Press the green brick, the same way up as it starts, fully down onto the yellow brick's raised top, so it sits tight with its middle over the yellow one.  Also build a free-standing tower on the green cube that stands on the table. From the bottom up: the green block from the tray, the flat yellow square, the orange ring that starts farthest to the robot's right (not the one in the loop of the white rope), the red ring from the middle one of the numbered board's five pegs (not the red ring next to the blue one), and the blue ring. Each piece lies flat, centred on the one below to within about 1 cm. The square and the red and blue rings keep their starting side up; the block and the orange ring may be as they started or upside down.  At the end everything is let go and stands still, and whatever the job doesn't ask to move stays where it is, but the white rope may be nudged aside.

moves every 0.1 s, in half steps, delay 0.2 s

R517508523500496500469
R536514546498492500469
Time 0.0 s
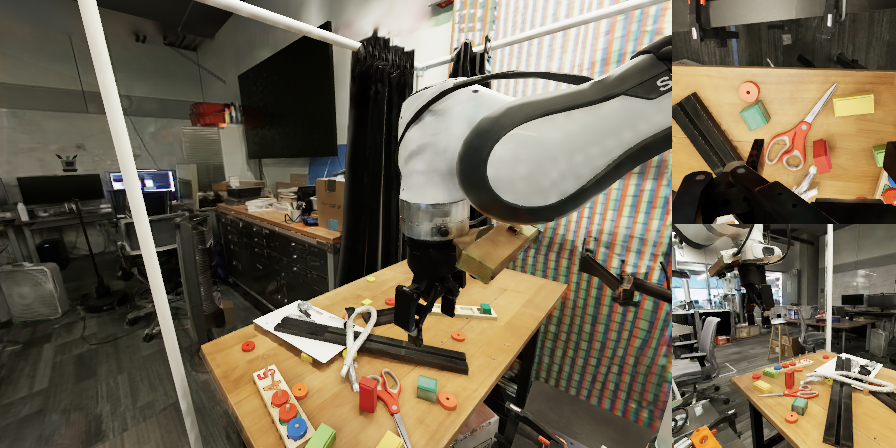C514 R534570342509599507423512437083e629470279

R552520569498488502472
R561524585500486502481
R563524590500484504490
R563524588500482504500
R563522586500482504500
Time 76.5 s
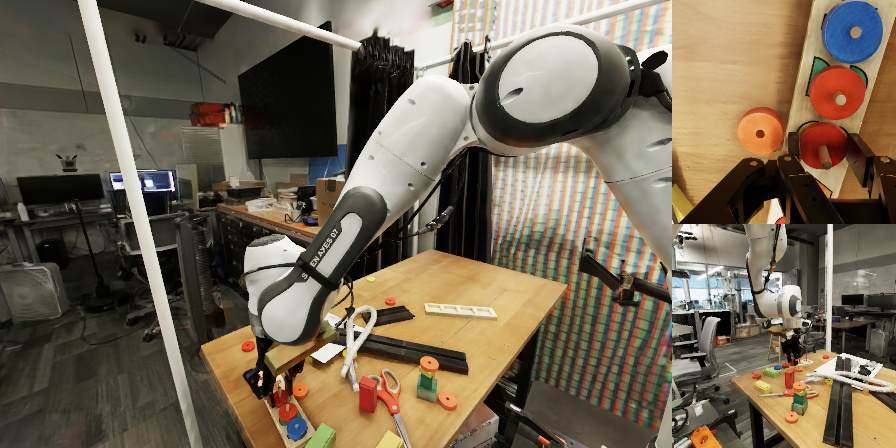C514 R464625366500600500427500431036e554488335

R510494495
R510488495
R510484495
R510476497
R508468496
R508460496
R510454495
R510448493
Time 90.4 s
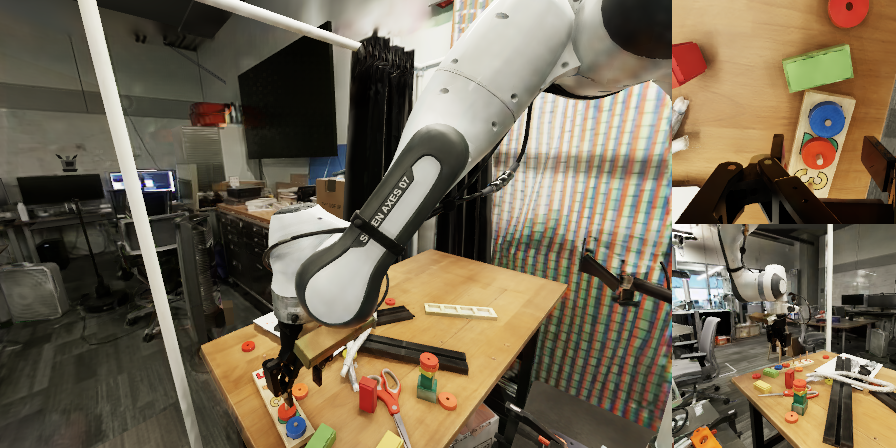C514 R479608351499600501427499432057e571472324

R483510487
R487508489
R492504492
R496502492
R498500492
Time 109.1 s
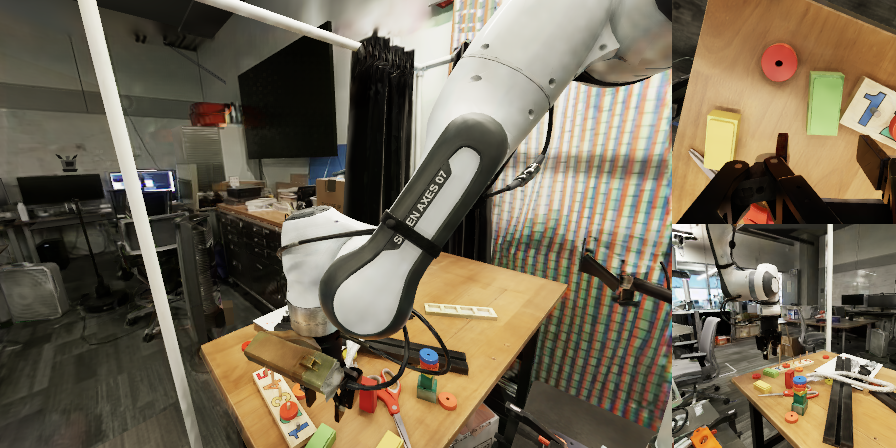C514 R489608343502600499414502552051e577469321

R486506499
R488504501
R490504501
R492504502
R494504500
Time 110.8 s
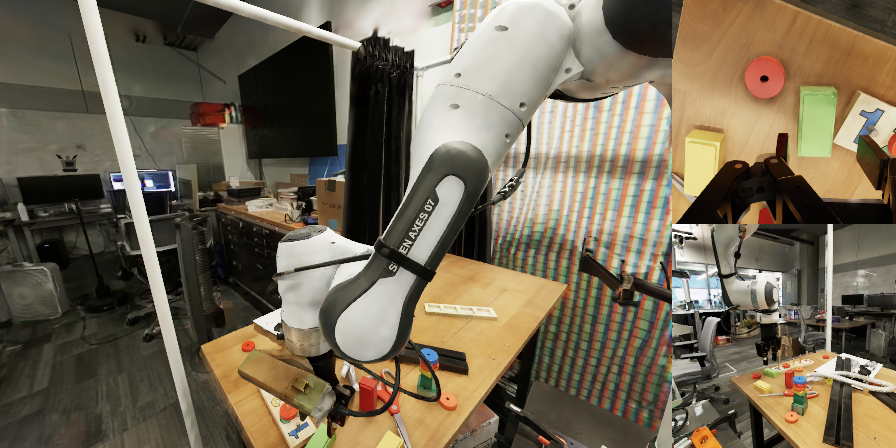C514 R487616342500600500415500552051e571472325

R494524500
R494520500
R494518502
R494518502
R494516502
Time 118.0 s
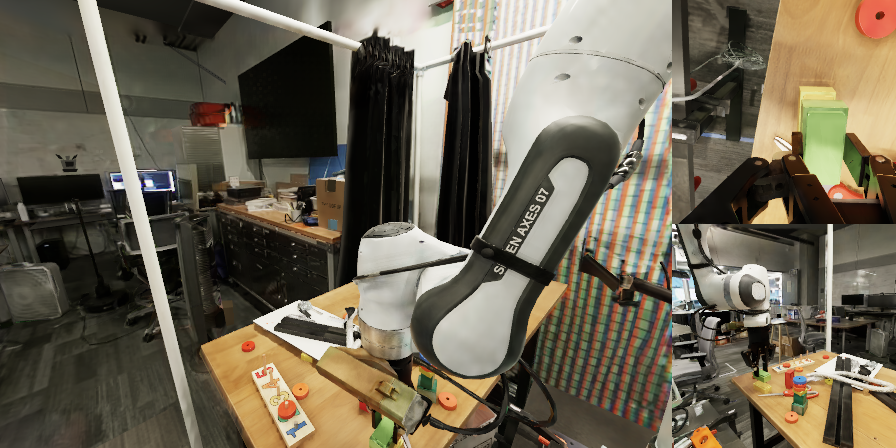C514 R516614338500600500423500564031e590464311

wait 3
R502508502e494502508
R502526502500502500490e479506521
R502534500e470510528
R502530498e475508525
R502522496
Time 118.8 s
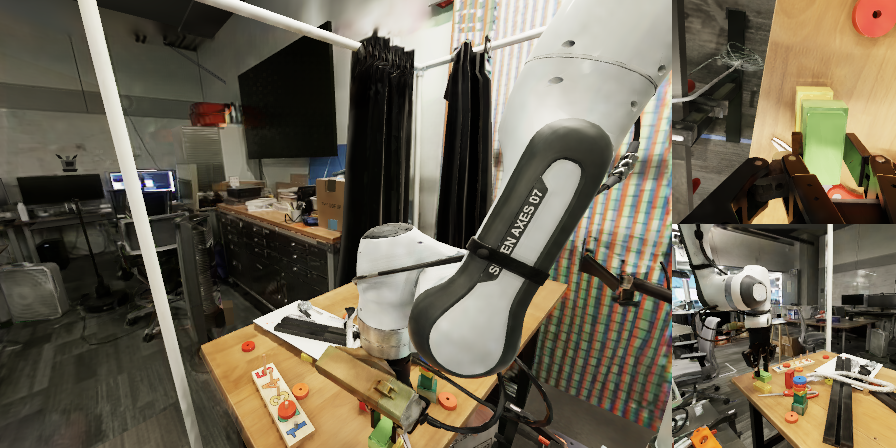C514 R515615339499600500423500564031e589464312

R500510498
hold
hold
hold
hold
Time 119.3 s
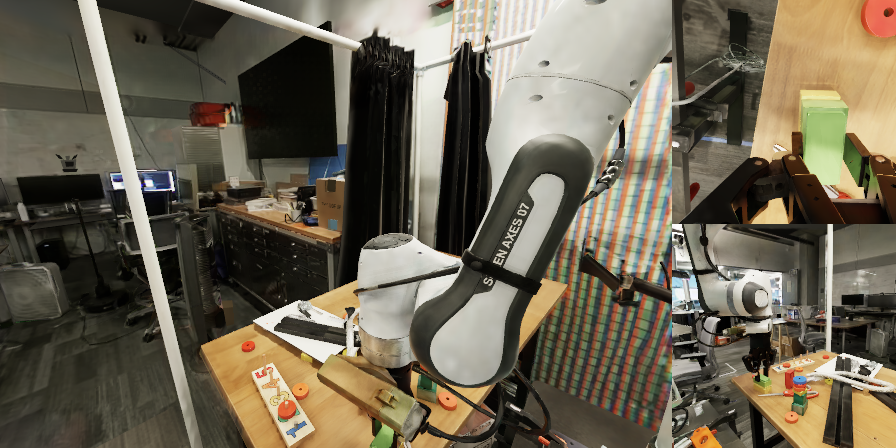C514 R516618339500600499423500564031e586465315

hold
hold
hold
hold
hold
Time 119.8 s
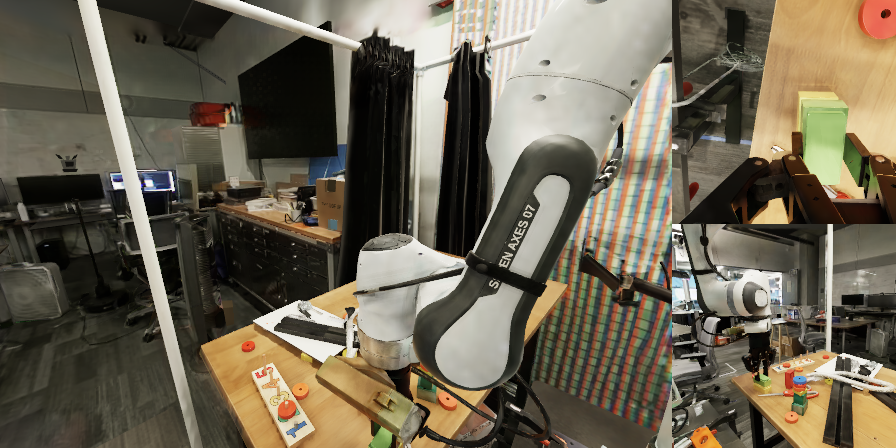C514 R515618338500600500423500564031e586465315

hold
hold
R502500500
R502502500
hold
hold
R502504498
R502504498
R502504498
R502504498
R502504498
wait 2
R500502500
hold
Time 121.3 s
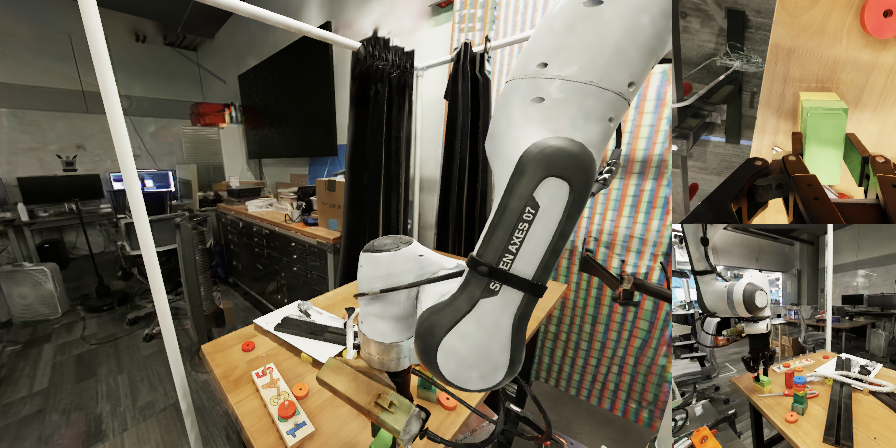C514 R515619338500600500423500564031e585465315

hold
R500502502
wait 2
R500502502
R500502502
R500504502
R500506500
R500506500
R500508500
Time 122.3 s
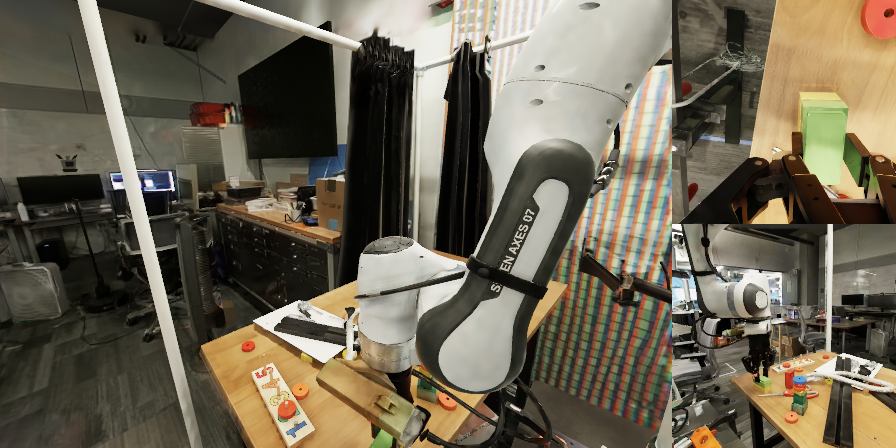C514 R515619338499600500423499564031e585465315

R500510500
R500512500
R502516500
R502518498
R502522498
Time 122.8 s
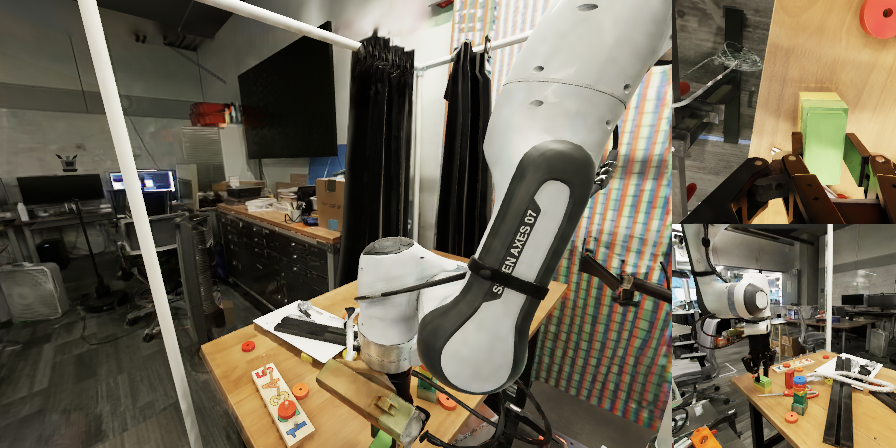C514 R515619339499600501423499564031e585465316

R502524498
R504526498
R504524498
R504526496
R504528496
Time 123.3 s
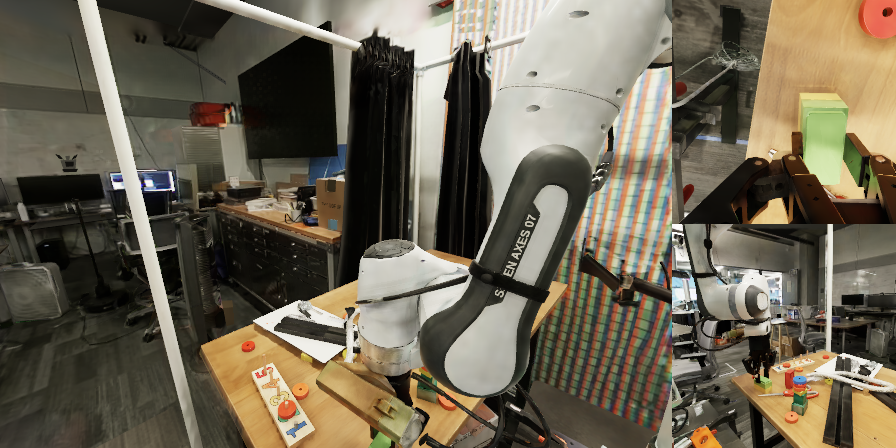C514 R515620339499600502423498564031e584466316

R504532496
R504534496494502498490
R506538494494502496490
R500500500500500500490
hold
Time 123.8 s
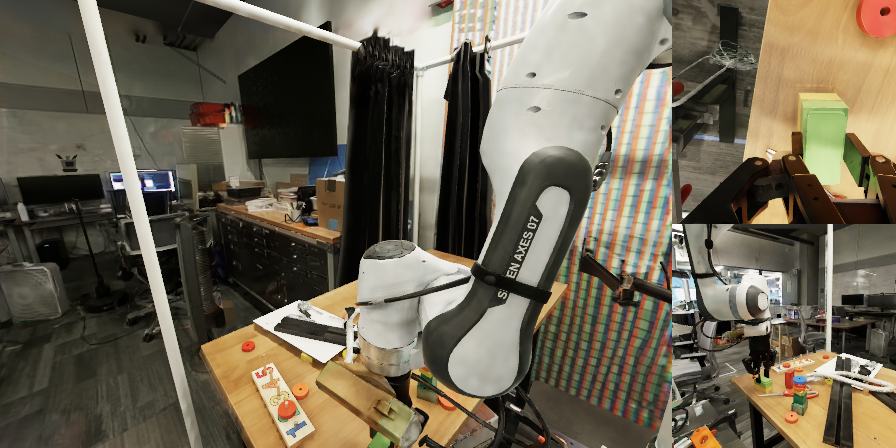C514 R515620339498600503423497564031e584466317

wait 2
R504492496
R506482494
R506482494
R506482494
R506484494
R508484492
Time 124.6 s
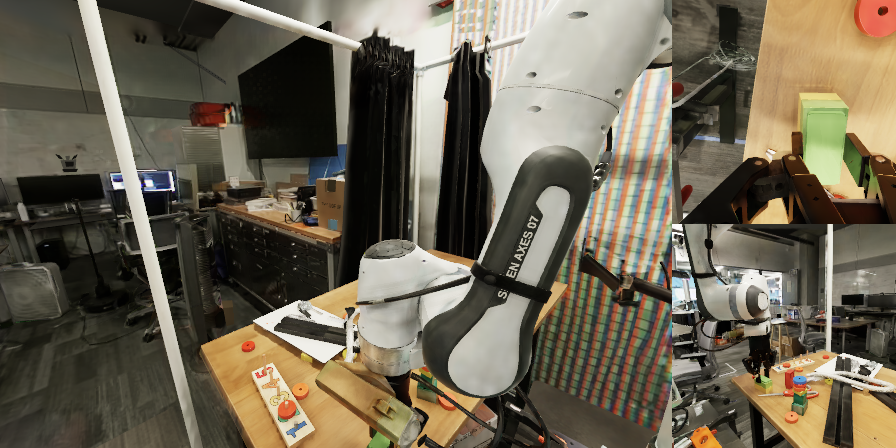C514 R515620339498600503424497565031e584466316

R506486492
R506490494
R506494496
R504498500
hold
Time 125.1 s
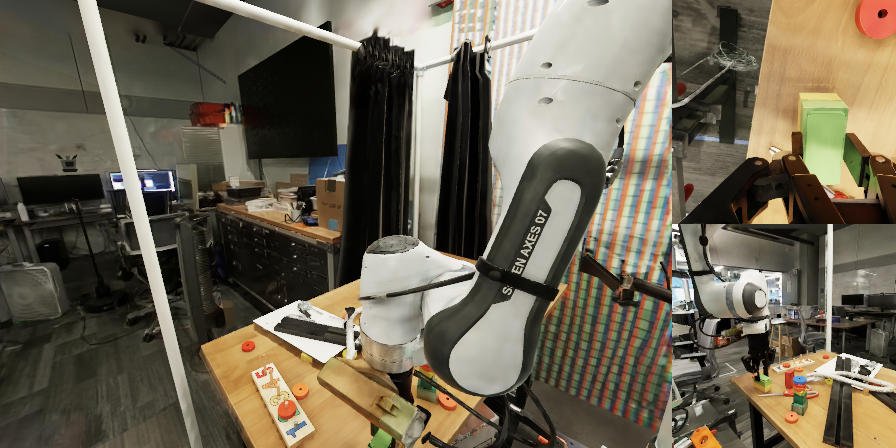C514 R515618338498600503423496564031e586465314

hold
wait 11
R496502502
R496500502
R494500500
R496500500
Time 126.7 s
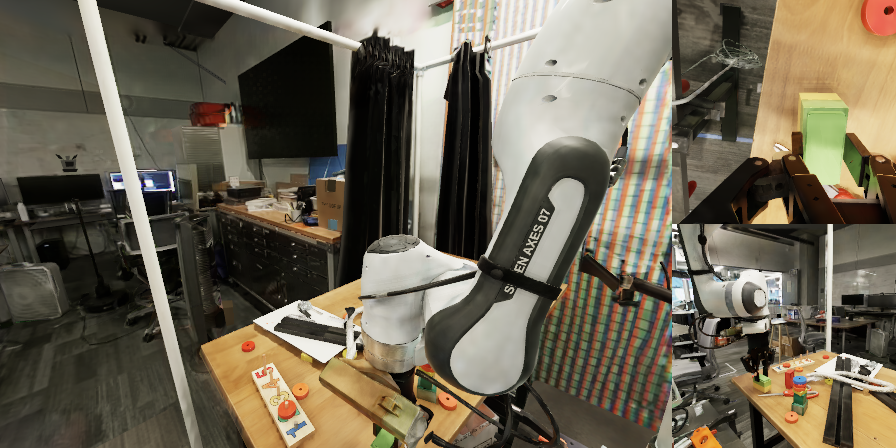C514 R516618338499600503423497564031e586465314

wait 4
R500506500
R500512500
R500516500
R498514502
R496510504
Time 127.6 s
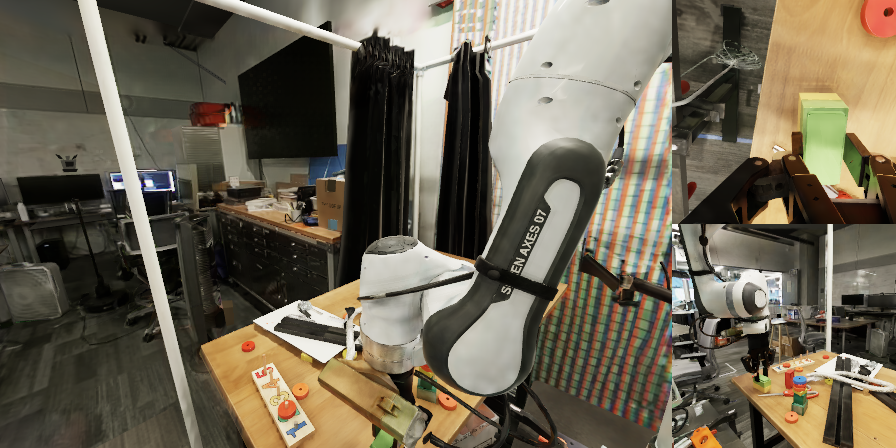C514 R516619338499600502423498564031e586465315

R496506504
R496502504
R496502504
R496500504
R498502502
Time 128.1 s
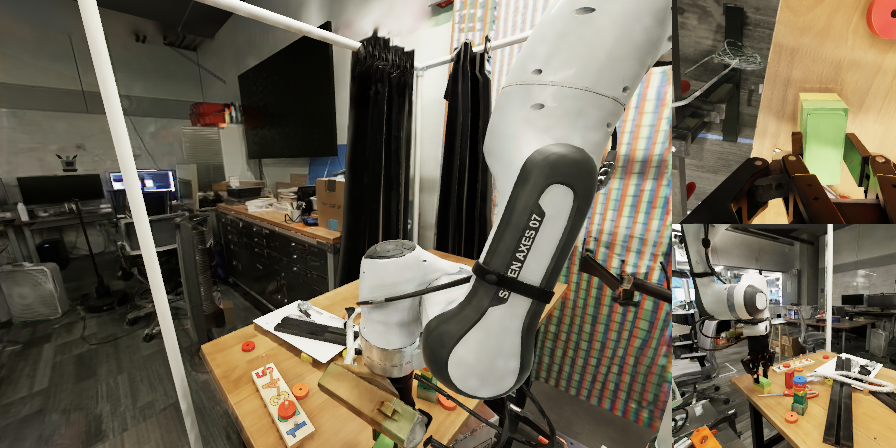C514 R516620338499600502423498563031e584466316

hold
hold
hold
R502500498500500500520
R502500498500500500520
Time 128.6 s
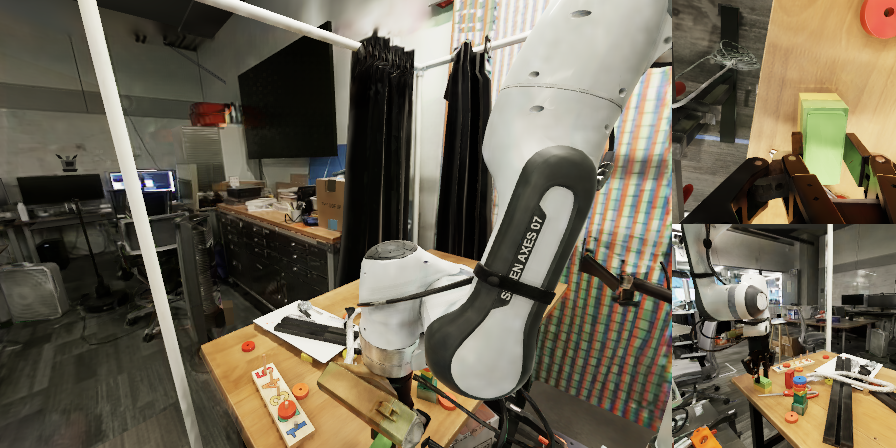C514 R515620339498600503423497564031e584466316

R502500498500500500520
R502500498500500500514
R502492498500500500506
R502484498
R502458500
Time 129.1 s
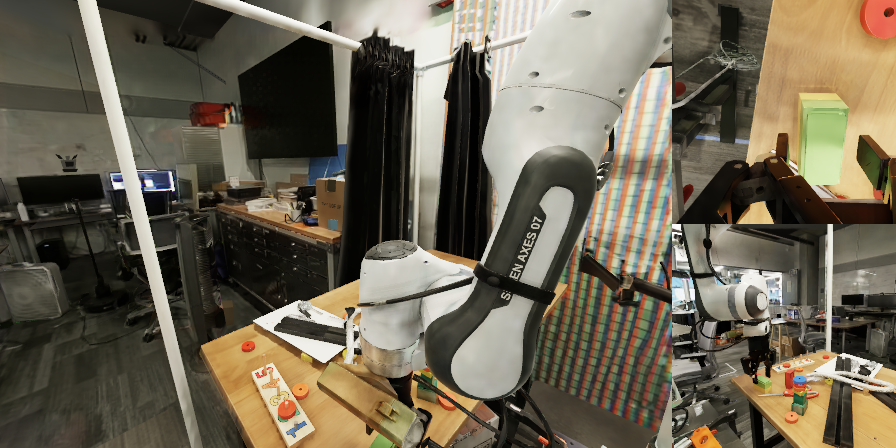C514 R515620339498600503423497564051e585465316

R502434500
R504390498
R506358494
R507378490
R509412486
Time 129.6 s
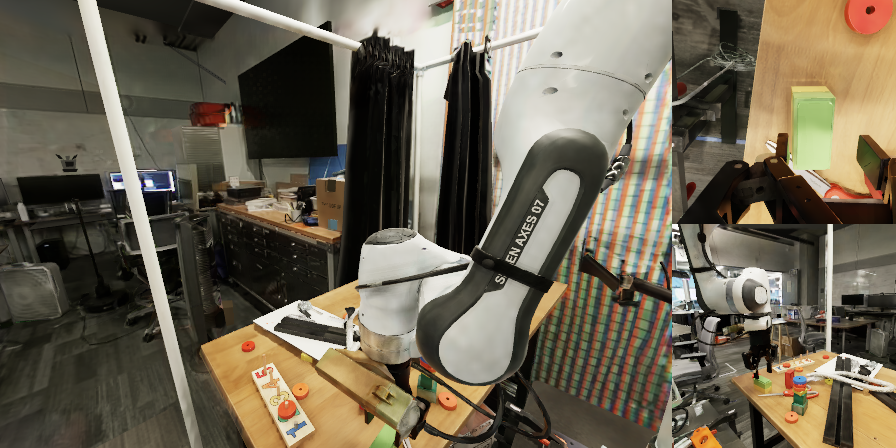C514 R514614340498600502425497566051e589464312

R513452483
R515480483496496498500
R515494483494496496500
R515496483494496496500
R511494485496496498500
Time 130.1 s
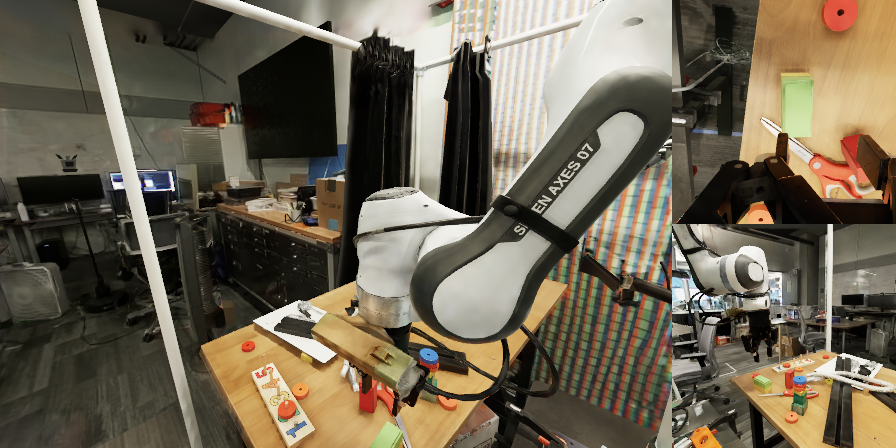C514 R514601340497600505425495566051e600462303

R507492490
R504492494
R502494498
hold
hold
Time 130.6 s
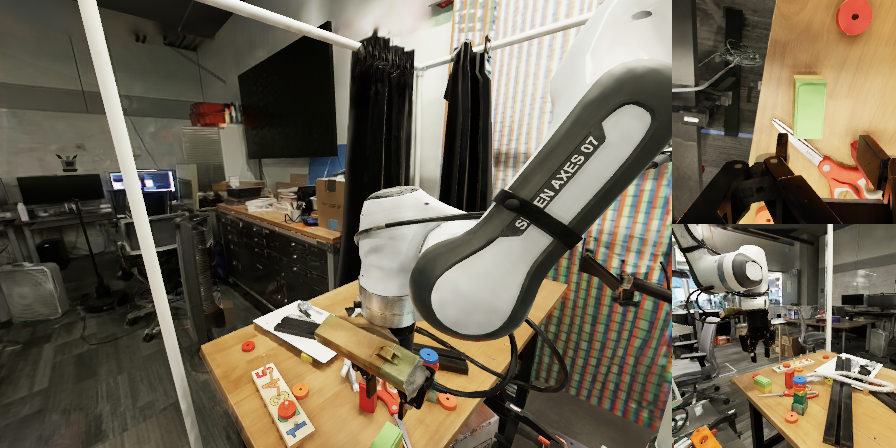C514 R515601339498600502423497564051e601462302

hold
hold
hold
hold
hold
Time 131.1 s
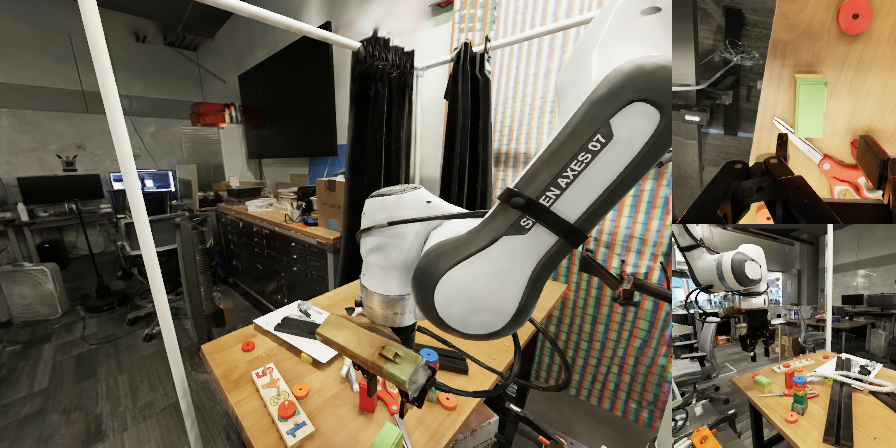C514 R516600338498600503423497564051e601462301

hold
hold
hold
hold
hold
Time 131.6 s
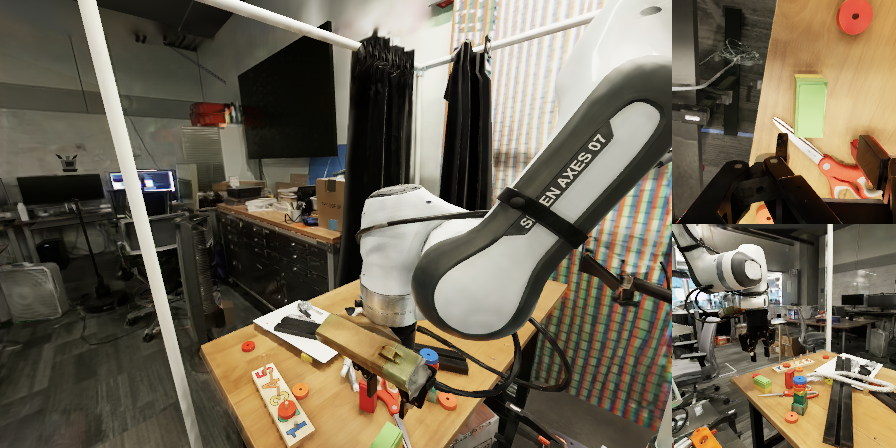C514 R516600338498600503423497564051e601462301

hold
hold
hold
hold
hold
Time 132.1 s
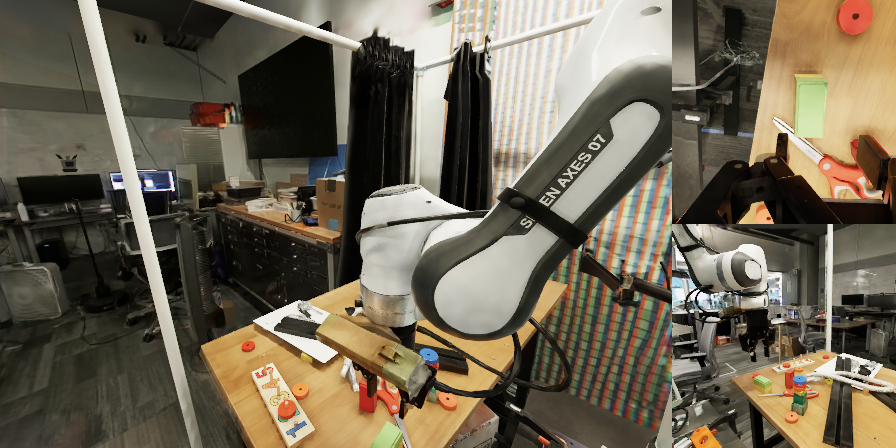C514 R516600338498600503423497564051e601462301

done
